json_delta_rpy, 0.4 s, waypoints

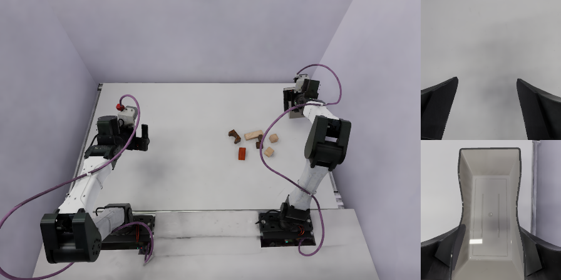R 513 -431 102, 74 -15 -66, -3 -98 20, 79. L 306 277 154, 76 -20 -61, -22 -97 5, 91. Camera -177 15 940, 51 -4 -86, -2 -100 3

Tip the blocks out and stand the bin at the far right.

{"right": {"position": {"x": 36.9, "y": -1.3, "z": -33.6}, "rotation": {"roll": 10.3, "pitch": -12.5, "yaw": -9.7}, "grip": 0.43}, "left": {"position": {"x": 0.1, "y": 0.0, "z": 0.2}}}
